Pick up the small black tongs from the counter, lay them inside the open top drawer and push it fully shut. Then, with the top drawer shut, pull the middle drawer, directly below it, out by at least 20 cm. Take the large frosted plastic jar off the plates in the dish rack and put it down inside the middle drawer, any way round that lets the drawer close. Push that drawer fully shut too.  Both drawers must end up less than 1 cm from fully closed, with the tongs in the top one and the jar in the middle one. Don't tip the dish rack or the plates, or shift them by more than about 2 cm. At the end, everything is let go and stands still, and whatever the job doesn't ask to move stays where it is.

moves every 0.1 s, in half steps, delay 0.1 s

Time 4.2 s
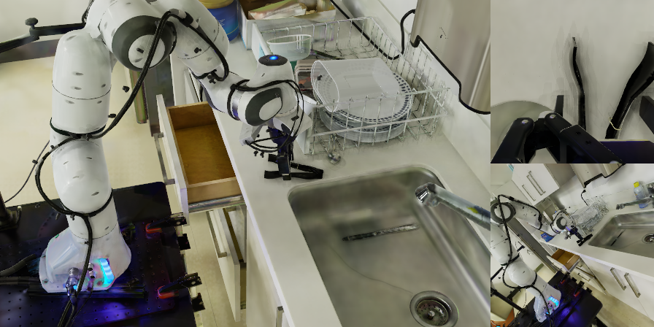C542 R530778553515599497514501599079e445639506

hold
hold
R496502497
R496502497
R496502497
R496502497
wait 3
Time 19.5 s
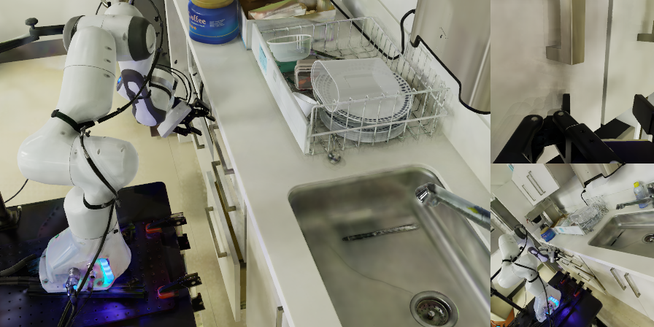C542 R470819651571568518434573484067e421683567

R514522513
R512516509
R506510508
R503506505
R504502503
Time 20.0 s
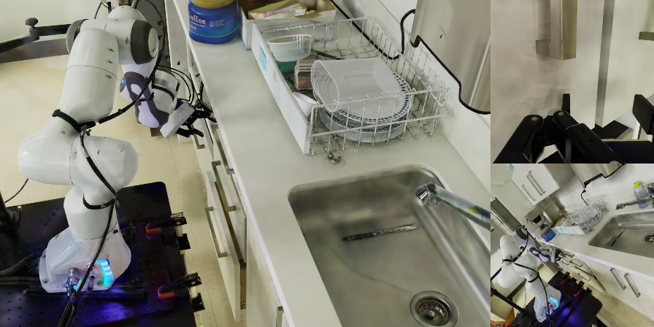C542 R471821652571568518434573483067e422685568

R505500502
R504498500
R504498500
R504498500
R504498500
R504498500
R504498500
R504498500
R504498500
R478512485500502500468
R453526466500502500468
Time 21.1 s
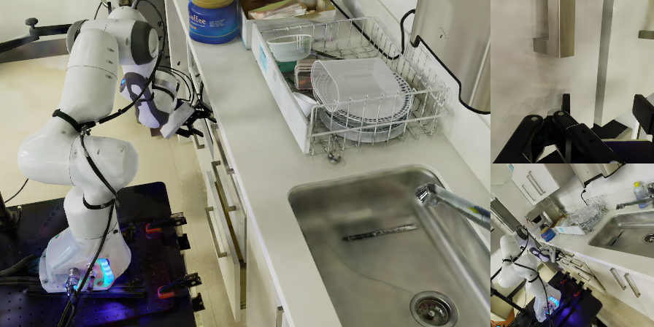C542 R471822652571568518434573482065e421686568

R445550436501502497472
R440568410503502496481
R458576388503502494491
R483574380504502491500
R513572393505502488500
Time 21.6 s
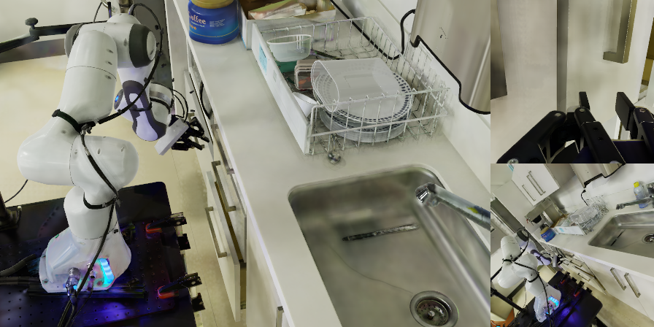C542 R466835639571568518435573481035e420690570

R534570411506504490500
R540558447505504493500
R537548476506502494500
R525534500507500496500
R517528511506500499500
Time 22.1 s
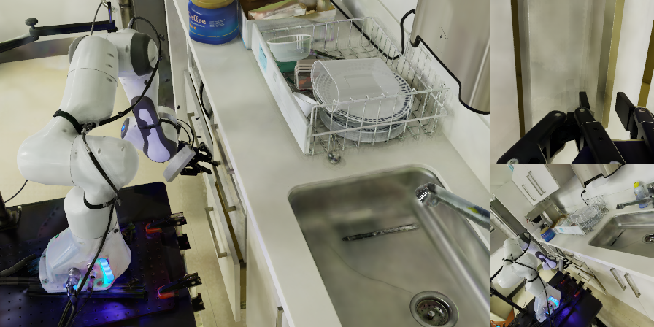C542 R475846628574565517438576481035e420697571

R505518509507500501500
R494512506505500502500
R490504503505500502500
R489500501505502502500
R489498501505502502500
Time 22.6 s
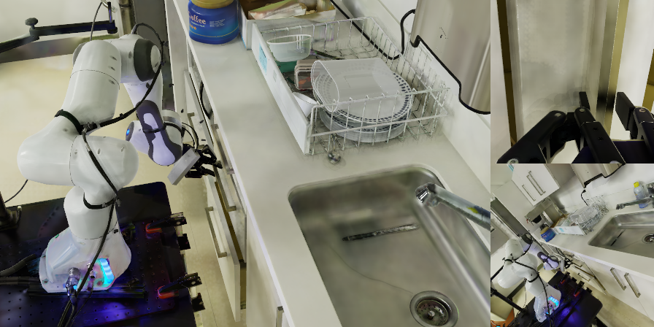C542 R477849630575564518438577481035e421701572

R491498500505502502500
R490498498
R490498498
R490498498
R492498498
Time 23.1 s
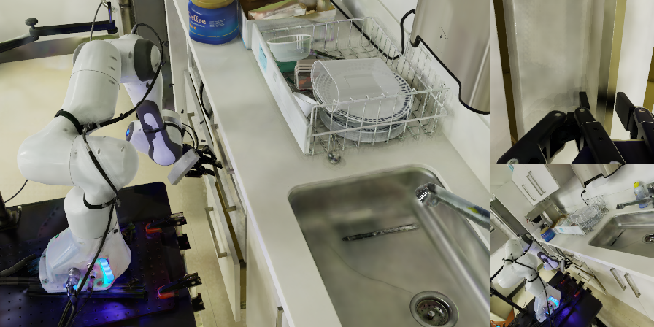C542 R477849630574564518438577484035e421701572

R492498498
R494498497
R495498496
R497498495
R499498494
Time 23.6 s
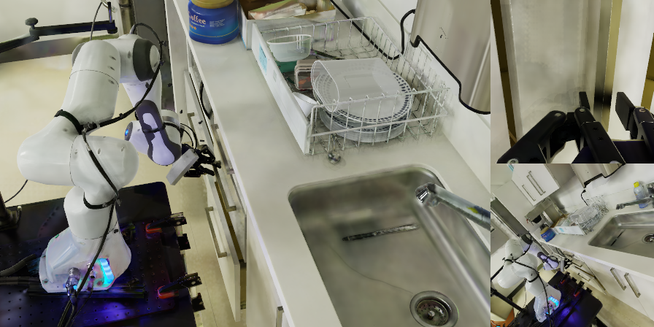C542 R476849630574564519438577484035e421701572

R502498495
R500498496
R501496497
R502496499
R500496500
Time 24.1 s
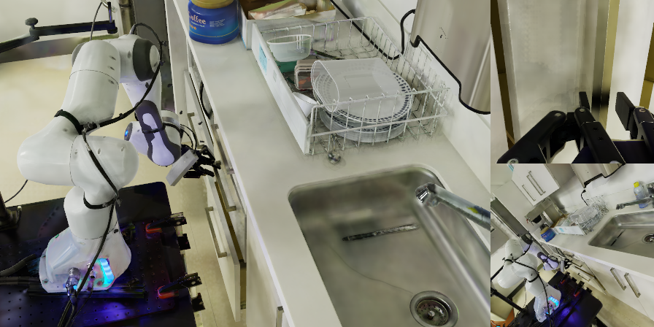C542 R476849630574564519438576484035e421701572

R500496500
R500496500
R500496500
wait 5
R500500500500500500466
R500500500500500500466
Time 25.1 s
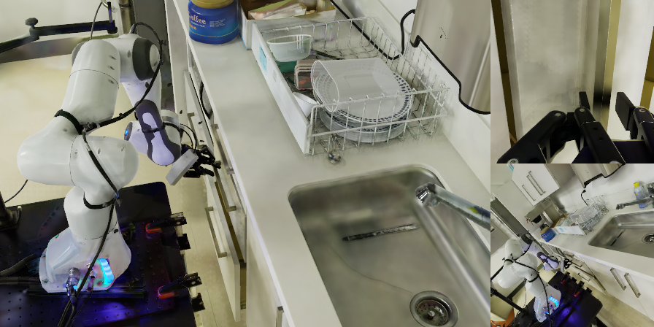C542 R476849630574564519438576484033e421701572

R500500500500500500470
R500500500500500500479
R500500500500500500483
R500500500500500500483
R500500500500500500483
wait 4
R484500495
R467500493
R434500483
R404500477
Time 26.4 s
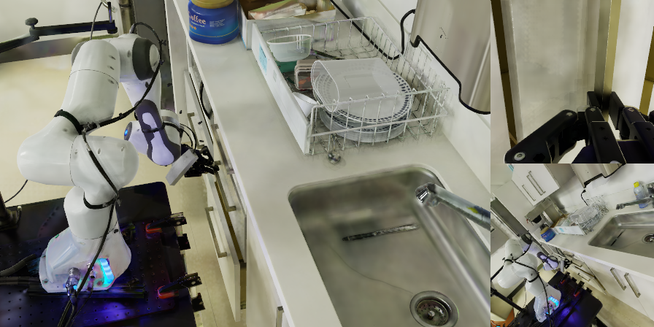C542 R475849629574564519438576484018e419700572

R368500466
R341500458
R326500455
R319500454
R322500455
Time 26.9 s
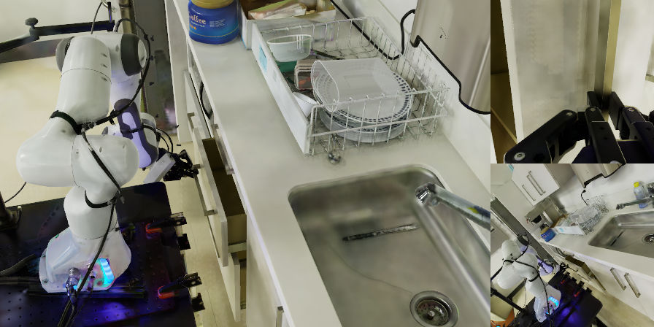C542 R452849623575564519438577484018e410697571

R329500456
R335500459
R340500459
R350500462
R361500466
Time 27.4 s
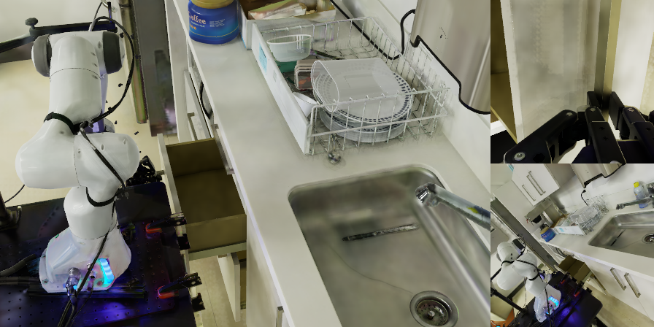C542 R426849617574564520438577484018e398695570

R385500471
R406500478
R442500486
R471500493
R490500498
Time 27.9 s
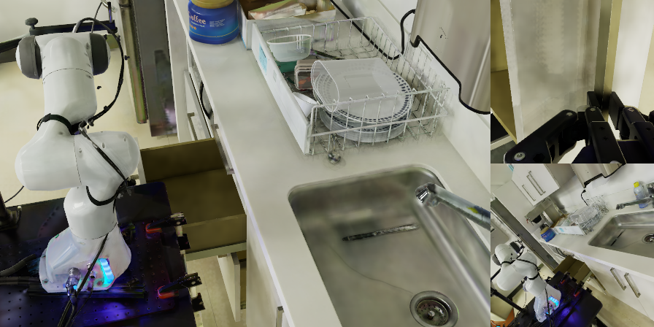C542 R407849612573565521437576483018e390695568

R500500500498504496490
R501500502498504496490
R501500502498504496490
hold
hold
hold
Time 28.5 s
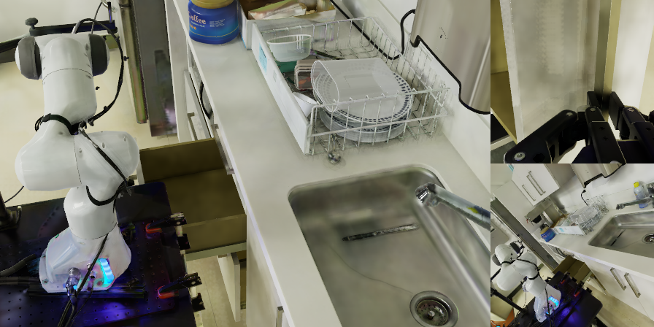C542 R406849612574564519438576484018e390696568

hold
hold
hold
hold
R501500502500500500516
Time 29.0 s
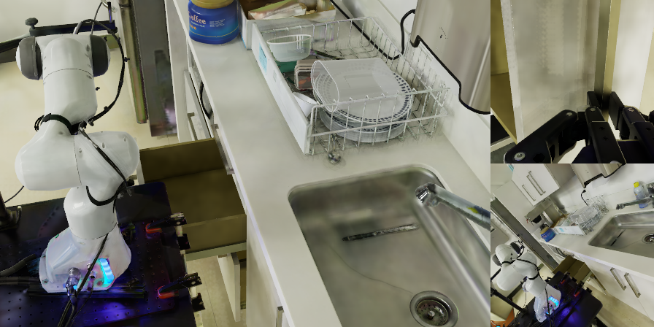C542 R406849612574564519438577484018e390696568

R501500502500500500516
R501500502500500500516
R497504499499500503508
R496506497
R496506497
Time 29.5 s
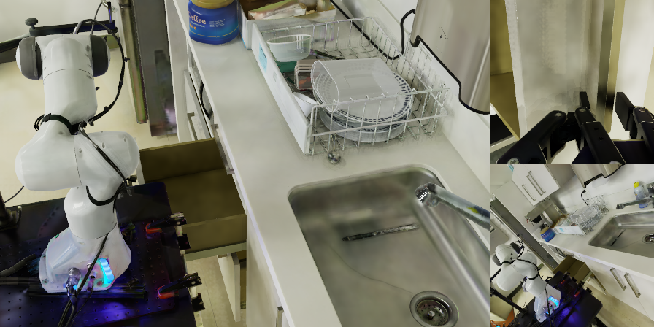C542 R407848612575563519439577484034e390696568

R496506497
R498506496
R498506496
R498506496
R499504498
R482486492
R464468488
R449420484495494503500
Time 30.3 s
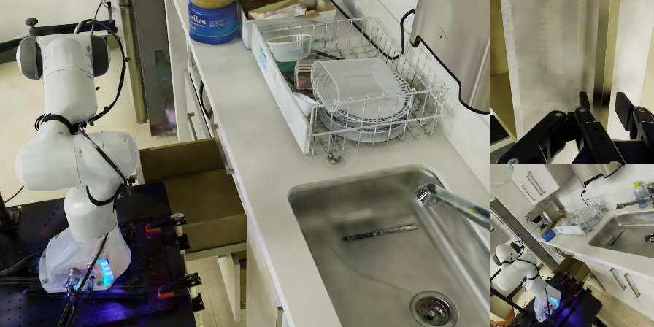C542 R405849612574565518437576484034e391695568

R444372485490490503500
R471324488484484504500
R503296489479480507500
R551290486472472503500
R586298479470468503500
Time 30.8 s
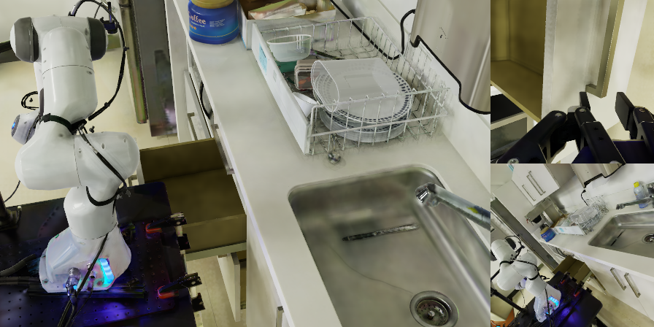C542 R396829612569570517435571472034e393679563

R614314471466464500500
R622328464465460498500
R623334463464458497500
R619336463466456496500
R616336467466456496500
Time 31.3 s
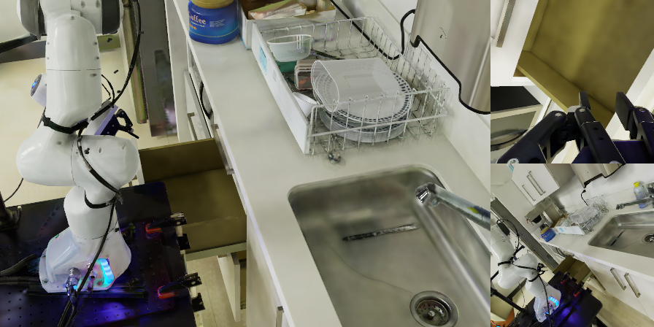C542 R416800612565574516445561442034e408652546

R615336468469456496500
R615336470469456496500
R616336472469456496500
R617338473470456495500
R617336481472456499500
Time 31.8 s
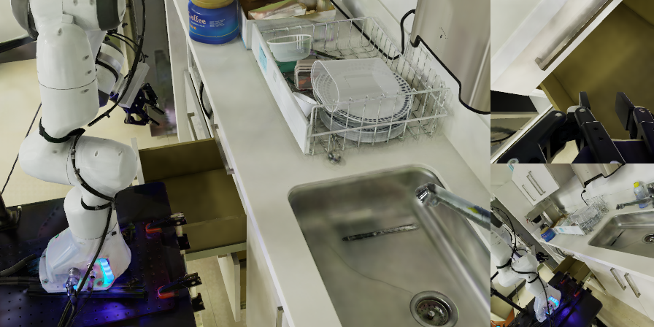C542 R441772609562577514468542415034e414636521

R628338481475458495500
R629354478475458495500
R634374483477460494500
R637388485478460493500
R644402493481462494500
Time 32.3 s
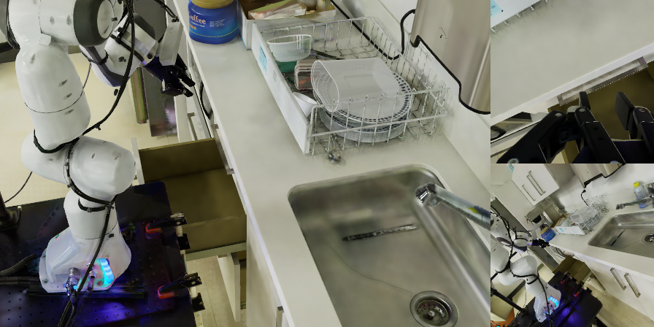C542 R465748608561578516490528404034e414631502

R649408502484464495500
R656418512486466494500
R661426520487466493500
R665438525490468494500
R669450532490470494500
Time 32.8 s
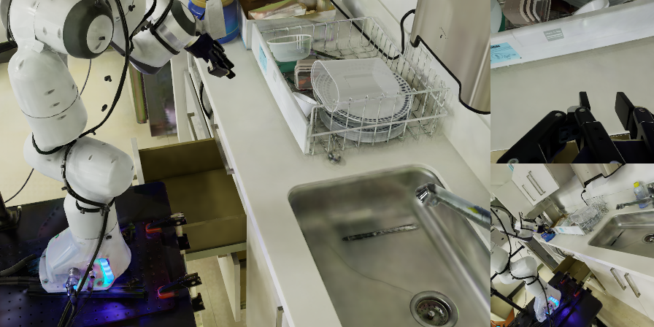C542 R494732607559578521513517402034e417630497

R674460536491470496500
R676464540492472493500
R658470540493474495500
R636476538494478494500
R587488535495484496500
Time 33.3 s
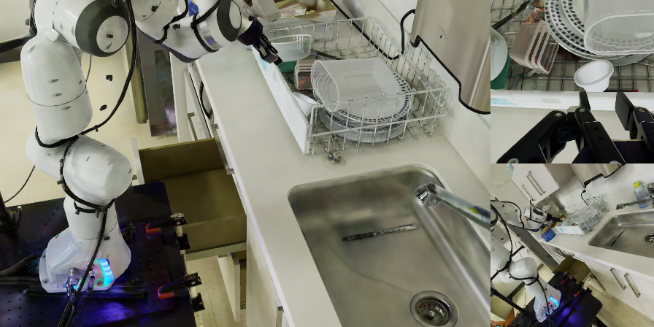C542 R525723609557577528530512405034e425632504

R547496529495492496500
R519502524
R508502519
R503500514
R502500512
